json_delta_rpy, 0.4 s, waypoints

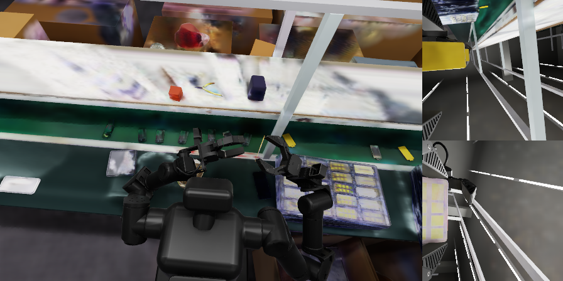R 286 -187 514, 23 86 45, 94 -32 14, 93. L 292 -140 521, 22 -96 18, -20 13 97, 108. Camera -181 -17 1269, 54 2 -84, 7 -100 3

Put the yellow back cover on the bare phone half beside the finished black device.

{"right": {"position": {"x": 0.1, "y": 0.2, "z": -0.1}, "rotation": {"roll": -0.1, "pitch": -0.1, "yaw": 0.0}, "grip": 0.77}, "left": {"position": {"x": -18.0, "y": -22.3, "z": -25.4}, "rotation": {"roll": 4.9, "pitch": 4.9, "yaw": -4.5}}}
